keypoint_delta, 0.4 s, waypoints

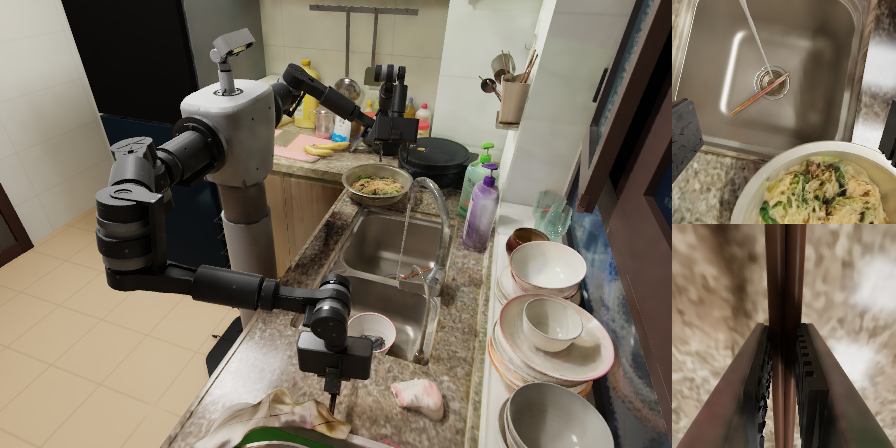R -2 771 515, 0 100 0, -99 0 16, 11. L 198 604 1278, -8 88 -46, -98 0 17, 80. Camera 842, 0 56 83, 100 0 0

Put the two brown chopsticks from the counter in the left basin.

R524493646490500505513500509 L500500500500500500500500500
